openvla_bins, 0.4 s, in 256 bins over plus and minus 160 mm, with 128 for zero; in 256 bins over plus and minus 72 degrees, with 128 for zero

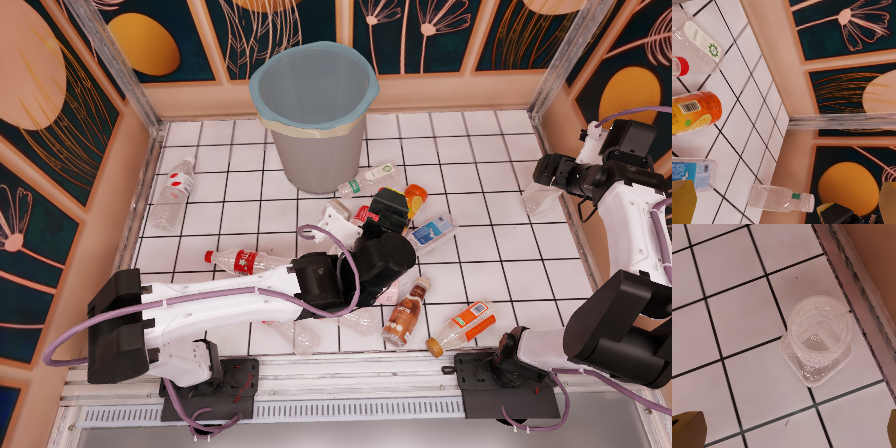R 477 -101 790, 17 -19 97, 95 29 -11, 77. L 85 -21 678, 28 -64 71, 27 -66 -70, 79. Camera 855, -2 -49 -87

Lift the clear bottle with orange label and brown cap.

84 204 132 94 114 163 212 128 128 128 128 128 128 209
